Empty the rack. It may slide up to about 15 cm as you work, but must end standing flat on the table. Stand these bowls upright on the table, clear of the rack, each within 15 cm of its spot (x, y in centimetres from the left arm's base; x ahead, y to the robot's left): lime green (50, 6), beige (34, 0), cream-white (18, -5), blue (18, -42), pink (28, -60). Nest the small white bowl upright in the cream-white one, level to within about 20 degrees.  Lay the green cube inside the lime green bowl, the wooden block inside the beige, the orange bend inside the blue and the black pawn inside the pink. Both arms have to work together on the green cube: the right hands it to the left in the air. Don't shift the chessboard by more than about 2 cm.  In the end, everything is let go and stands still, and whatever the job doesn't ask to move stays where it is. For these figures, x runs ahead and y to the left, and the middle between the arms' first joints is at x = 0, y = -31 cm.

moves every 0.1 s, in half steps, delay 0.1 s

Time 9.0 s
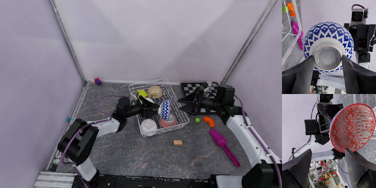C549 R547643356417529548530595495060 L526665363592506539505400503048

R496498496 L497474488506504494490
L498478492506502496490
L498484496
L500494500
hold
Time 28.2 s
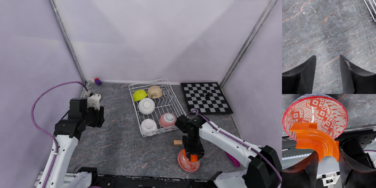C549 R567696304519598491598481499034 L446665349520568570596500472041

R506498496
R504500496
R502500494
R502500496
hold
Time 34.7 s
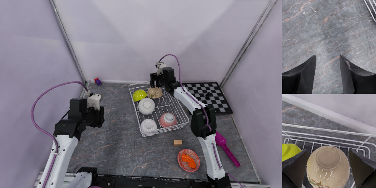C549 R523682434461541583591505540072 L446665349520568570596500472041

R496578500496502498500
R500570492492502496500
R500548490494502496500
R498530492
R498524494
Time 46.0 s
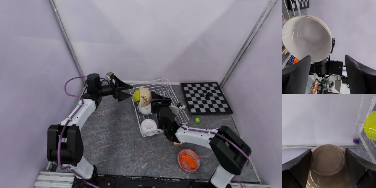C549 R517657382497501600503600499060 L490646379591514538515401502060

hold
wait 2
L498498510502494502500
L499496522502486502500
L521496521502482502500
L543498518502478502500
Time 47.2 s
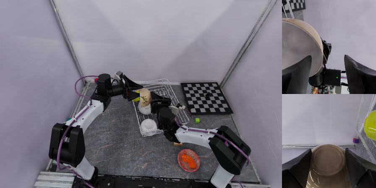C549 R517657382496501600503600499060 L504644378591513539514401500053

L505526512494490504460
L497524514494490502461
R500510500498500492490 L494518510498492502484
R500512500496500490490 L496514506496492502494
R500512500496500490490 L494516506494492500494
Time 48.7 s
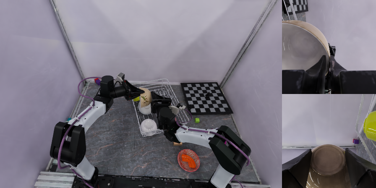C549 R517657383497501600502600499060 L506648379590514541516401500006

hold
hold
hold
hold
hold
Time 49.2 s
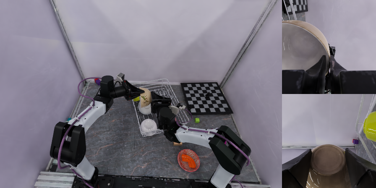C549 R517657383497501600503600499060 L506648379590514542515401502006

R498500498500500502514
R498500498500500502513
R496498498500496502512 L500498494
R496498498500494506500 L504490490516508503500
R518514499494490494500 L489500487520510509500
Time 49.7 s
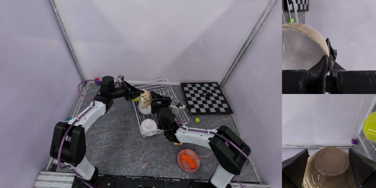C549 R517657382497501600506600500072 L505649380588518544514402512004

R542528500489490485500 L475510483523512513500
R589562482473488445492 L437544483524500533497
R632584466460492410492 L401572485529488553497
R651572431452484386480 L380594468532486577497
R646560405450474376485 L376604454533488595497
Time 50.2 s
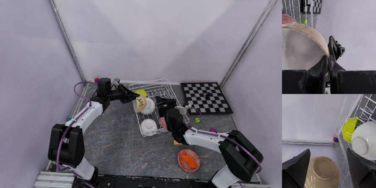C549 R528665379492512599530595490063 L496658379582532547526405518004

R637552385446462376478 L379604446529502611497
R634556377444456377488 L379608444524512619497
R632562375440448381492 L373608450516526627497
R626554376441442389500 L370598458510536632497
R618536380445434401500 L374576470506552632497
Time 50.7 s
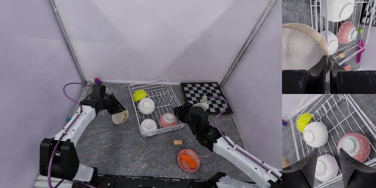C549 R550666363491535593580558486040 L477676369553567552570431518004

R612524378448428412500 L379566480500564632497
R611516384454430426500 L408572500496570618497
R609508391459434438500 L427578518491570607497
R602498417470458459500 L455588526494560576497
R591488439481480475500 L476590533499548552497
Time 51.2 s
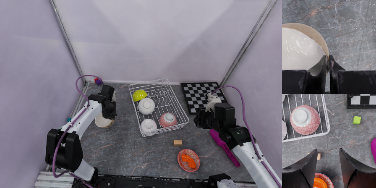C549 R577667346488562577599506511040 L457692364506593536600495495004

R554492459487490489500 L485586523500536532497
R525494471490496496500 L486592509499530522497
R503494478492496500500 L488578501497526516497
R497492484494498504500 L488562499497524514497
R499492486496502504500 L492536508501522512497
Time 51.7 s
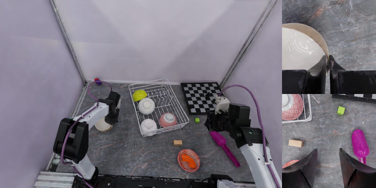C549 R587667341489567573598497517040 L455707362496596529599509485004

R499492488496504504500 L495524512504522510497
R501492488496504504500 L495518512502522510497
R502492490496504504500 L494518508502522510497
R502496492498504504500 L494516508502522510497
R500500494 L494516508502522510497
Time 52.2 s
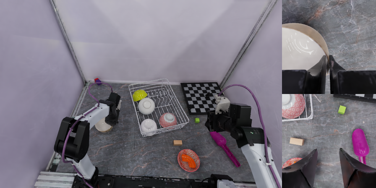C549 R587666340488568572598497518040 L455708363496595530598509485004

L494514506500520510497
L494510504500518508497
L496504504500514506497
L496500502500510504497
hold
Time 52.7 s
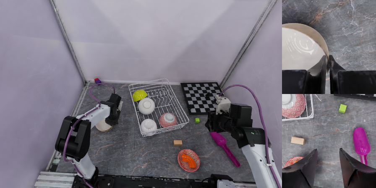C549 R587665339488568572599499517040 L454710364494595531597513478004

hold
hold
hold
R509510488494508500500 L500500498500498498521
R521518475488518501500 L500500498500498498521
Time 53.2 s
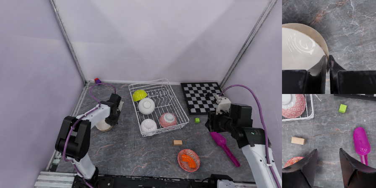C549 R587665339488568572599499517040 L454710364494595531596514475005

R551514445482542501500 L500500494498498500518
R580512418480560499500 L499500488496498498500
R609496405486576499500 L497490472490496500500
R625480402492584496500 L496480454484496501500
R606474423496570496500 L501448436482504501500
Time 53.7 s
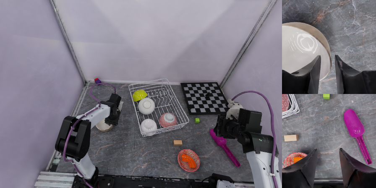C549 R596666331503572569600502494040 L453710364493595531596515475024

R581476446498554496500 L513416429484510497500
R545488470496528496500 L534380416490524492522
R521498485494514498500 L553362405493536488522
R510498492496506496500 L579364402499546484522
R508496496496504496500 L595374405503548482508
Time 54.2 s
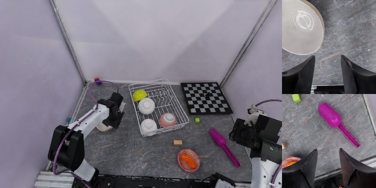C549 R610662322527571565592501461040 L457696352496596527592515463046

R508496496496504496500 L624408418501552480505
R508496496498504496500 L647436433499556480500
R508496498 L665466436493560482500
R506500498 L673482439491560486500
L678494445489562489500
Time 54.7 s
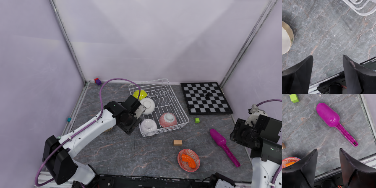C549 R611661321529571564591500459040 L480681341513594531575511434052

L680496447489564489500
L684500463493566484500
L689506475495570480500
L682528489493568482500
L672544500489568485500
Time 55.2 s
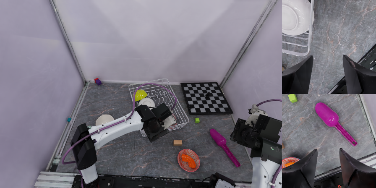C549 R612661321529571564591499459040 L518684333527595518538506408052

L669554510489564485500
L671556516491560482500
L655558516495546480500
L635558513497534478500
L582548498493520486500
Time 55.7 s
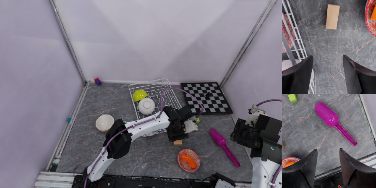C549 R612661321529571564591499459040 L548699338534594505507503400052

L546534490492512490500
L525508487492508492500
L521492487492506490500
L519490487492506490500
L519490487492506490500
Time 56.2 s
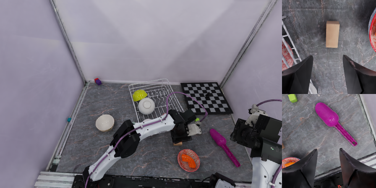C549 R612661321529571564591499459040 L554707339535594503501503400052

L519490487492504490500
L517490487492504490500
L517490489494504492500
L514492493496502494500
L510494496
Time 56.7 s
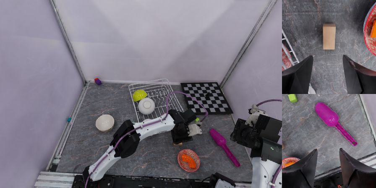C549 R612661321529571564591499459040 L555706338538593500500500400052

L502502496
L498506498
L496506500
L496504500
L496504500
L496502500
L496502500
L496502500
L496504500
L496504500
L496504500
L496502500
L496502500
L496502500
L496502500
L496502500
hold
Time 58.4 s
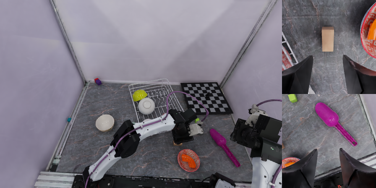C549 R612661321529571564591499459040 L556705337539592499499499400052

hold
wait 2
L510500506502500496500
L518500509504502492500
L524522509504502492500
L528546509504504492500
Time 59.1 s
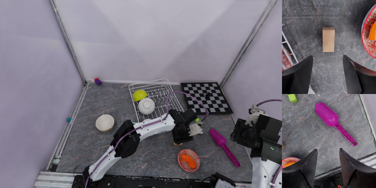C549 R612661321529571564591499459040 L557706338540592500499500400052

L522568503502504498500
L516584497498504502500
L510574496
L506560496498502502500
L506534500
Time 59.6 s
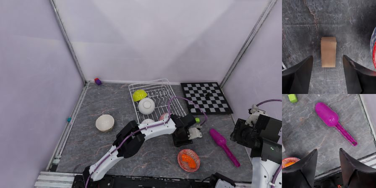C549 R612661321529571564591499459040 L558717337539592499499499400052

L510518502
L510510502
L506510500
L504510500
L504510498
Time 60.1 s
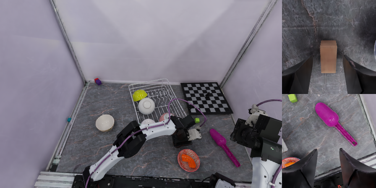C549 R612661321529571564591499459040 L559719337539592499499500400052

L502510498
L500508498
L500504498
hold
hold
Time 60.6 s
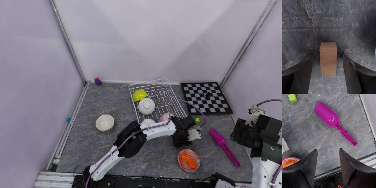C549 R612661321529571564591499459040 L559720337540592499498500400052

L500502498498502502460
L500502498498502502460
L500502498498502502469
L498502500498502502486
L498502500498500502487
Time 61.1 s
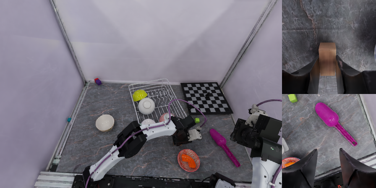C549 R612661321529571564591499459040 L560720337540592499498500400024

L498502500498502502487
hold
hold
L496502498
L496502498
